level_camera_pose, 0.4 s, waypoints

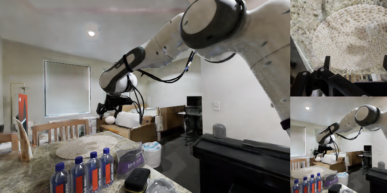R -230 128 711, -30 90 32, -75 -2 -66, 87. Camera 327, 0 0 100, 100 2 0
R442532428470590532425498434087

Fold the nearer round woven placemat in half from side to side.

R440556465464585540420494440087
